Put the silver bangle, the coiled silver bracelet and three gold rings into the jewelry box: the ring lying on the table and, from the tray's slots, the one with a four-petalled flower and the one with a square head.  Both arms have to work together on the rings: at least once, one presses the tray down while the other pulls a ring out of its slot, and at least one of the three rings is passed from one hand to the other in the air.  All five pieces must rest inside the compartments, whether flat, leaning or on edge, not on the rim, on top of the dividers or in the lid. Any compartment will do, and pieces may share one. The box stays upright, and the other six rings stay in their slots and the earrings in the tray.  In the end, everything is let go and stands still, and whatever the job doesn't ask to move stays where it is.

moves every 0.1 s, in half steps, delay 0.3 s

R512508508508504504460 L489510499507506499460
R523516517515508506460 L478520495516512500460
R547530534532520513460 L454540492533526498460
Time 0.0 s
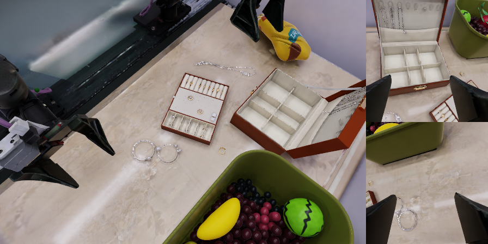C563 R459609281568537437427525436087 L556601367556515419421482442087

R566528547543530513460 L434554488546540495460
R582534554555542516460 L408564478560554494465
R583548558563552522471 L396560476566564491480
R579556562569558526493 L393560476570568490500
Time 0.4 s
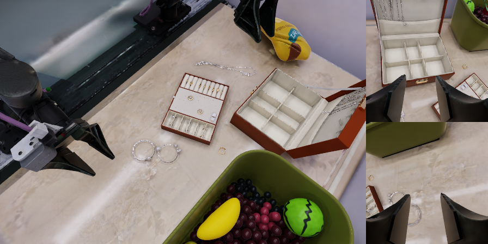C563 R466614286564549441424528441030 L553608367551527418418487444029

R577558569570560527500 L394574483574568492500
R572564573573562530500 L393588488579568494500
R569568581575560533500 L394590496579566494500
R571568590578556533500 L399584499579564491500
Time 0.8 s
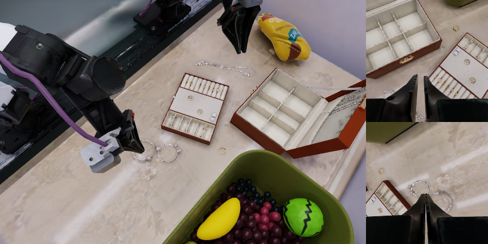C563 R484622296546574451412532466000 L538618363527553419404504471010

R569568596579554535500 L405578502577562489500
R552560592577548535500 L421566506573556490500
R538552585571544534500 L437556509566552491500
R509546569550532531500 L459550516551534496500
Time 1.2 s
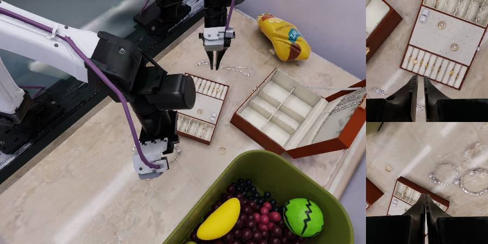C563 R501633305525593472403526500000 L520633360503580441401509507010

R494542552532522528500 L473546518537520497500
R479526534518512521500 L485526516521510500500
R481510524510508515500 L492508506510504499500
R486498517506504510500 L496494501
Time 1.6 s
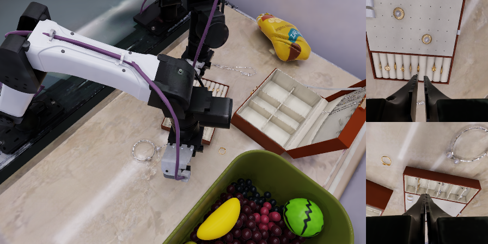C563 R509642314511599495403512521000 L512643360494594466405505530010

R488496513504502507500 L496490498
R489496512502502506500 L496490498
R488500510501502507500 L496490498
R489500509501502507500 L496490498
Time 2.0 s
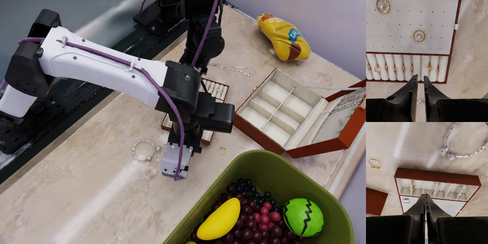C563 R508644316508600498403508524000 L511645362494595470405504531010

R492500506 L498490494
R496500501 L500492494
L500496497
hold
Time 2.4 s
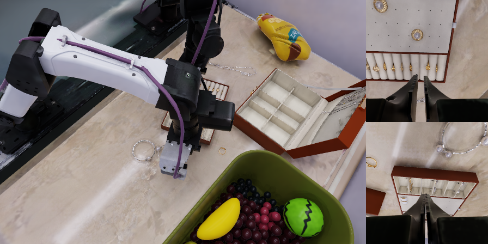C563 R507643317505600499403505525000 L511645362494596471405504532009

hold
hold
hold
hold
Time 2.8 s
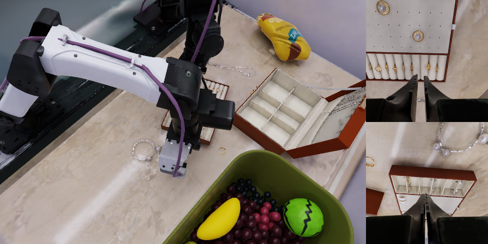C563 R507644317504600499403504525000 L511644361494595471405504532009

hold
R497514503500498503500 L494512502504502502500
R492528506501498507500 L490524503508504504500
R488540510502496512500 L485534504513506502500
R483548514502496514500 L481540506514506504500
R486536514502496512500 L485528504510504502500
R488522513501496507500 L493514501
R489510509 L498506501
R491504505 L498504501
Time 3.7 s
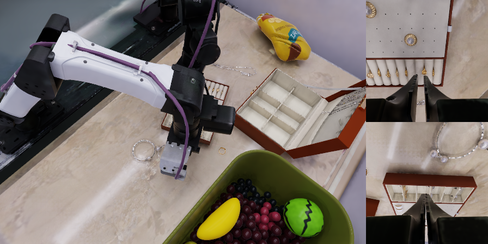C563 R506649318499600500403499524000 L508649362492597476406501535009

R491504505 L500504500
R491504505 L498504501
R491504505 L500504500
R491504505
R495500504
hold
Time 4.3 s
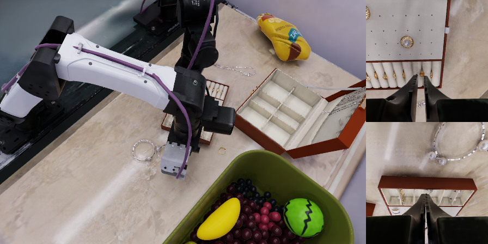C563 R505650319498600500403498524000 L508649362492597477407501536009

R502494499
R502494499
R502494499
R502494499
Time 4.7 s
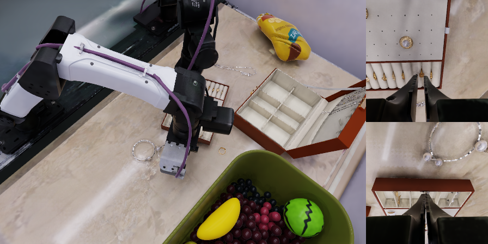C563 R504651319496600500403497523000 L508649362492597477407500536009

R502494499
R502494499
R502494499
R502496499
R500500497 L501504502
R499504496500500500500 L501508504503500500500
R499510496 L500514506504500502500
R500512497500502503500 L500520506507500502500
R499518496 L499522508508500504500
R500520494501502504500 L499520508507500502500
R498526494501502507500 L499516508507500502500
R498532494501502507500 L499520511507500502500
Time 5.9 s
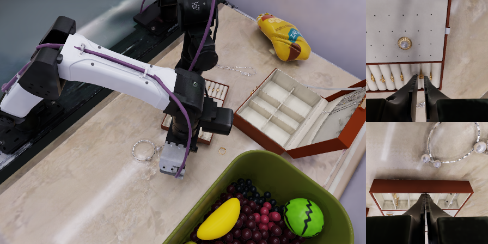C563 R504652319496600500403496523000 L508652363491598480407499536009

R498532494501502507500 L499520511507500502500
R498530494501502507500 L499520511507500502500
R498530494501502507500 L499520511507500502500
R498530494501502507500 L499520511507500502500
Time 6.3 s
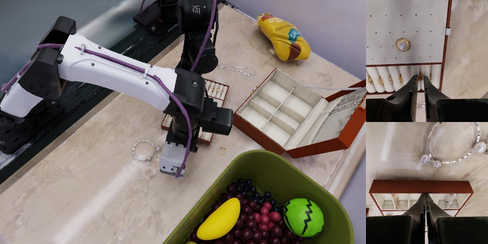C563 R504652319496600500403496523000 L508652363491598481407498536009

R498530494501502507500 L498520510505500503500
R498530494501502507500 L499520511505500503500
R498530494501502507500 L499520511
R497528497 L498520510505500503500
R495526497 L498520510
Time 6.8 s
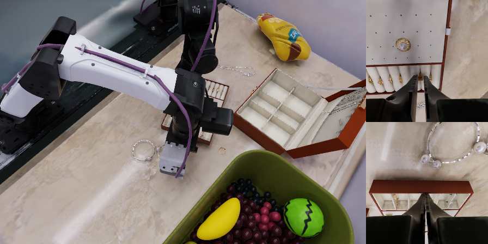C563 R504652319495600501403495523000 L508652363491598481407498536009

R495526497 L499520511
R496526495 L498520510
R496526495 L498520510
R496526495 L498520510
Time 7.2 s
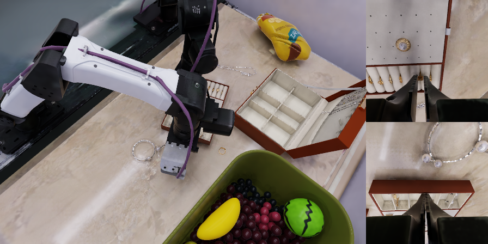C563 R504652320495600502403495523000 L508652363491598481407498536009

R496526495 L499520511
R496526495 L498520510
R496526495 L498520510
R496526495 L498520510
R496526495 L498520510
R496526495 L498520510505500503490
R496526495 L499520511505500503490
R496526495 L496520511505500503495
R496526495 L499518511
R496526495 L499520511
R496526495 L499520511
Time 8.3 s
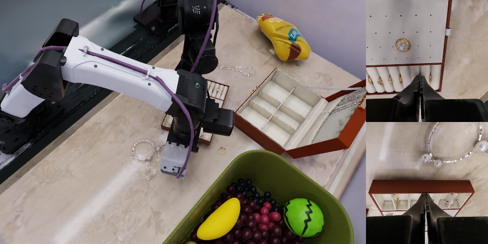C563 R504652320495600502403495523000 L508652363491598481407498536001

R496526495 L499520511
R496526495 L499518511
R495526494 L499518511
R496526495 L498518510
R495526497 L500510506501500502499
R495526497 L500502503498500501499
R496526495 L500490500494500500499
R495526494 L500480500492500499499
R495526494 L500468500487500498499
R495526497 L500458500483500496499
R496526495 L500448500480500496499
R495526494 L500440500478500495499
R496526495 L500450500482500497499
R495526497 L501466502487500498499
R496526495 L500480506493500498499
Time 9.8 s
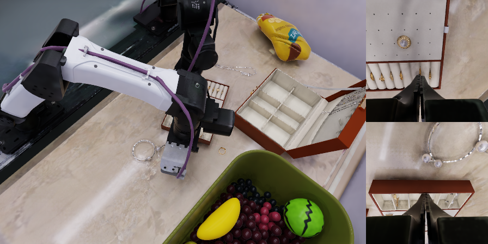C563 R504652320495600502403495523000 L508648362492597477407500536001

R495526494 L500486506
R495526494 L500486506
R495526497 L500486506
R495526497 L500486506
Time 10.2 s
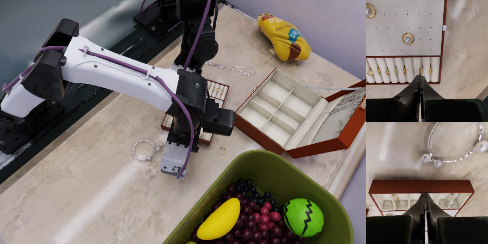C563 R504652320495600502403495523000 L508646362492596473407502536001

R493526495 L501488504
R495526494 L501494502
R495526494
R493526495 L501504502
R496526495
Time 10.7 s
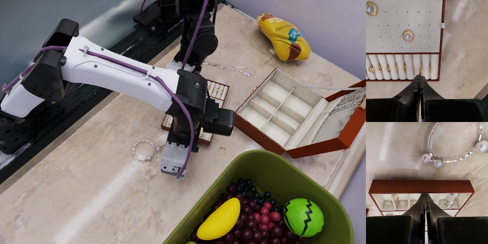C563 R504652320495600502403495523000 L508643363493595471407504535001

R495526497
R495526497 L519490494498488501499
R495526494 L538478489497476500499
R495526494 L574452476493456501499
R495526494 L608428463490436501499
R495526497 L633412450487420503499
R495526497 L643416452488410505499
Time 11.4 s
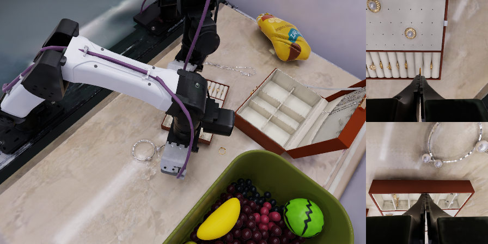C563 R504652320495600502403495523000 L511642363495595470405504530001

R495526494 L641436462491406508499
R495526494 L639448466489404509499
R495526494 L639466466485402507499
R496526495 L642476463480402507499
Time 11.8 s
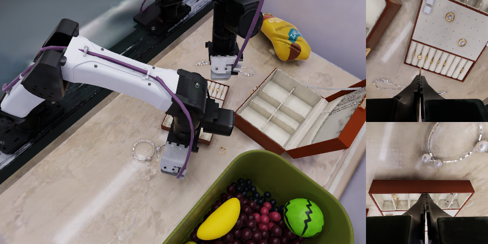C563 R504652320495600502403495523000 L534628354510592461401506490001

R496526495 L635494464478402505499
R493526495 L629502461477404504499
R496526495 L598538467490428506499
R495526494 L571564469502454509499
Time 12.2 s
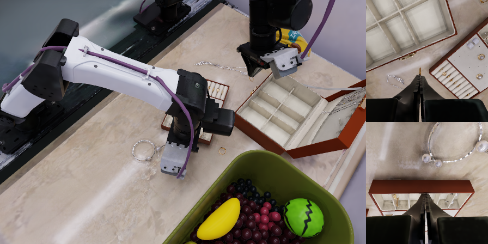C563 R504652320495600502403495523000 L554624350524589462415501448001

R495526494 L542580478509474511499
R495526494 L524582485512484511499
R496526495 L515576496511488509499
R495526497 L515566496509492508499
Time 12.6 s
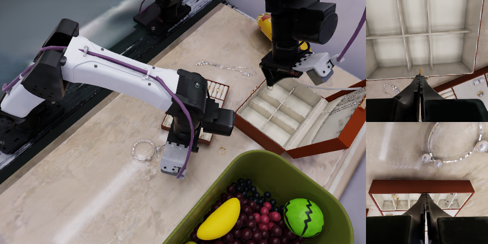C563 R504652320495600502403495523000 L566633346530590469431498427001

R496526495 L516560494508492506499
R496526495 L516558491510492505499
R495526494 L518538490504492502499
R495526494 L518516490502492499499
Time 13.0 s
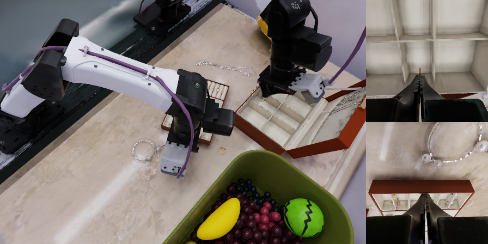C563 R504652320495600502403495523000 L565645347524594477432499426001

R495526497 L518498493497494497499
R493526495 L518494493497494497499
R495526494 L516494491497494497499
R495526494 L516494491497494497499
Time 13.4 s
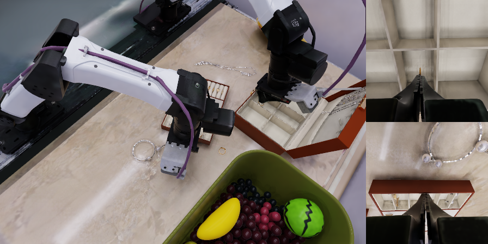C563 R504652320495600502403495523000 L565651347522595480433500426001

R495526497 L516496494497494497499
R495526497 L510504499
R496526495 L504510505
R495526494 L501508502
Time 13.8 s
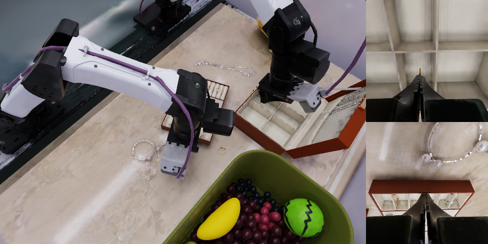C563 R504652320495600502403495523000 L567649345524595478434499425001

R495526494
R495526494
R496526495
R496526495
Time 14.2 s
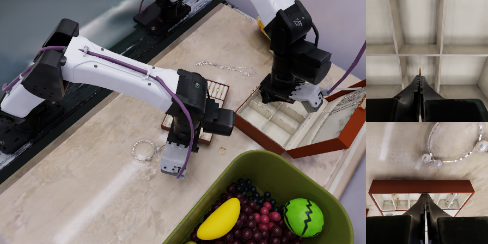C563 R504652320495600502403495523000 L567650346524595479435500424001

R495526494
R493526495
R496526495
R495526497
R495526494
R495526494
R495526494 L499488498499500498514
R495526497 L500478500497500497509
R495526494 L500452500492500494507
R495526494 L500426500488500489500
R495526494 L485400504487510488500
R495526497 L471382506486522486500
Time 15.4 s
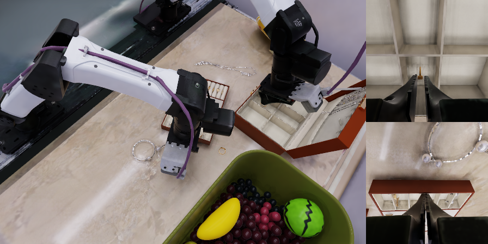C563 R504652320495600502403495523000 L567650346524595479435500424010

R496526495 L446382517492548488500
R495526494 L420398523502572493500
R495526494 L396430525512590495500
R495526497 L381454530517600499500
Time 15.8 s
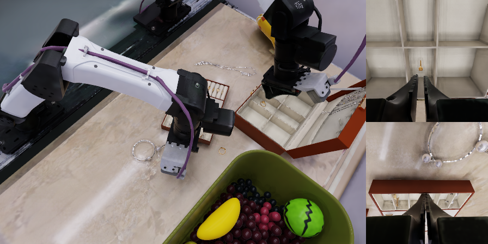C563 R504652320495600502403495523000 L568636346530591472432500427009

R495526497 L375490535518604500500
R495526494 L376512537518604500500
R495526494 L382544537516606500500
R495526494 L385566532513606500500
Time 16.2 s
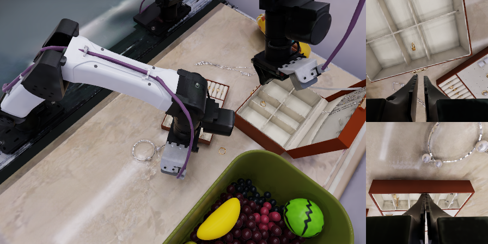C563 R504652320495600502403495523000 L555627348521592466409506460009

R496526495 L402570523508598501500
R495526497 L418562512504590499500
R495526494 L443550501500564503500
R495526494 L456544501498542504500
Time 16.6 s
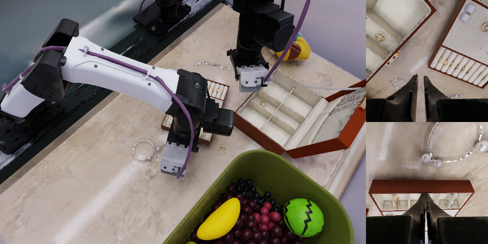C563 R504652320495600502403495523000 L539637354504596471400506506009

R495526494 L469526500497524505500
R495526494 L476518502498514507500
R495526494 L476510502498510507500
R495526497 L476508502499510508500
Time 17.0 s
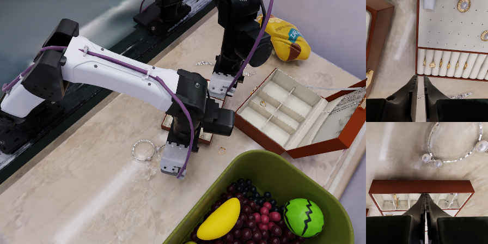C563 R504652320495600502403495523000 L534644355499596473404506529009

R493526495 L475508505499508508500
R493526495 L474508506499508508500
R495526494 L477508507501506507500
R495526494 L484504506501506504500
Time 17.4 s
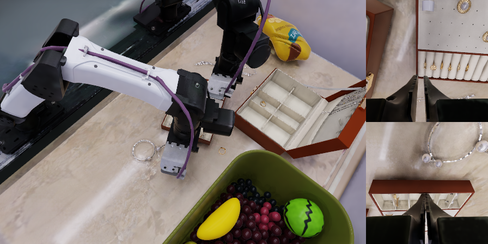C563 R504652320495600502403495523000 L534644354498596472405507530009

R493526495 L493496501
R493526495 L498494501
R495526497 L500494503
R495526494 L500494503
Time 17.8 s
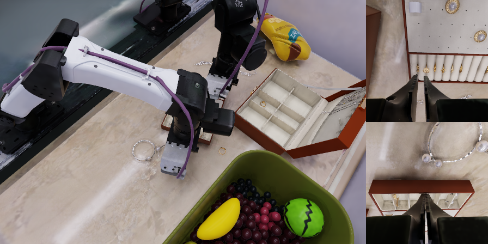C563 R504652320495600502403495523000 L531646355494596473406504533009

R495526494 L500494503
R495526494 L500496503
R493526495
R493526495
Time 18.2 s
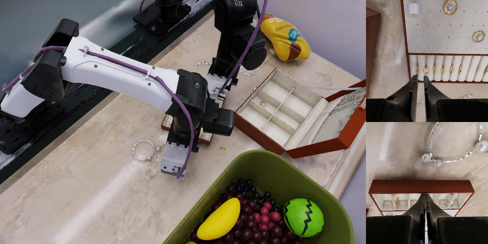C563 R504652320495600502403495523000 L531645355494596472406504533009

R493526495 L500502503
R495526494
R493526495
R495526494
R495526497
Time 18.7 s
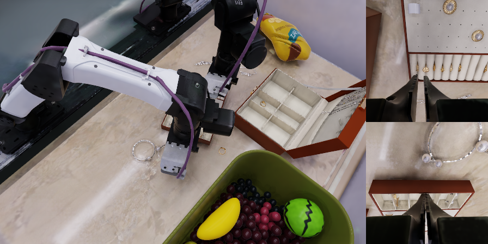C563 R504652320495600502403495523000 L531645355494596472406504533009

R495526494 L500504503
R495526494 L498510504503500500500
R495526494 L497520505505500503500
R495526497 L498526504508500504500
R493526495 L500532506510500505500
R495526494 L498540507511500507500
R495526494 L498546507512498505500
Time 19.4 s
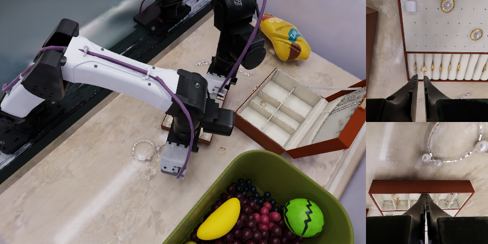C563 R504652320495600502403495523000 L530646356494596474406503534009

R496526495 L498546507512498505500
R493526495 L498542507511498507500
R495526494 L498540507510500505500
R495526497 L498540507510500505500
R495526494 L496540508511500507500
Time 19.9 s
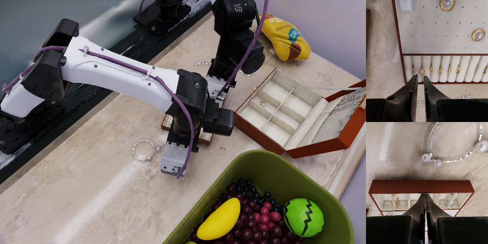C563 R504652320495600502403495523000 L530649356492597477406500534009

R495526494 L496538508510498505500
R495526494 L498534507508498504500
R495526497 L500528506508498504500
R493526495 L500524503505500503500
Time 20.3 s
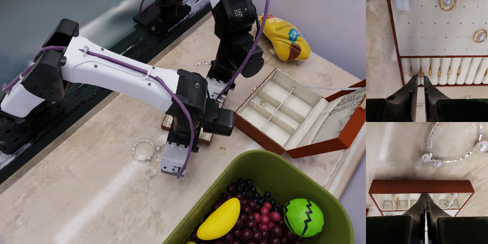C563 R504652320495600502403495523000 L530651357491597479406499534009

R495526494 L500524503505500503500
R495526494 L500524503505500503500
R496526495 L500522503
R495526497 L500520503
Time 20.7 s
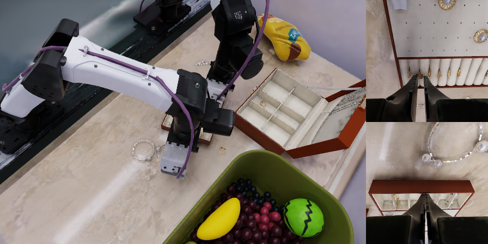C563 R504652320495600502403495523000 L529652357491597480406498534009

R495526494 L500520503
R495526494 L500520503
R495526494 L500520503
R495526494 L500520503
R493526495 L501518502
R493526495 L501518502
R495526494 L500520503
R496526495 L500518503
R493526495 L500518503
R495526494 L500508500501500502500
R493526495 L500498500500500500500
R493526495 L502490496496500498500
R495526494 L504480492493500495500
R493526495 L504480492495500497500
R493526495 L504480492495500497500
R495526497 L504480492495500497500
R493526495 L504480492495500497500
R495526494 L504480492495500497500
R495526494 L504480492495500497500
R493526495 L504482492495500497500
R493526495 L504482492495500497500
R493526495 L505482493495500497500
R493526495 L505486493
R495526494 L505492496
R493526495 L505498496
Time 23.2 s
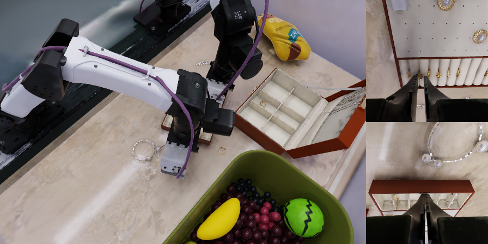C563 R504652320495600502403495523000 L529651357491597479406499534009

R493526495
R495526494
R493526495
R495526494
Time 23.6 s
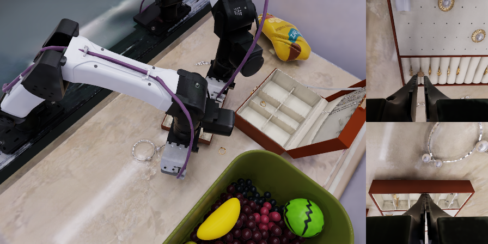C563 R504652320495600502403495523000 L530649356492597477406500534009

R496526495
R495526494
R495526494
R495526494
R493526495
R493526495
R495526494 L501506502
R493526495 L503512503501498502500
R493526495 L501516504504498502500
R493526495 L500522506505498503500
R493526495 L497528505507500505500
R493526495 L496532508510498505500
R495526494 L495534510510500505500
R493526495 L495532510510500505500
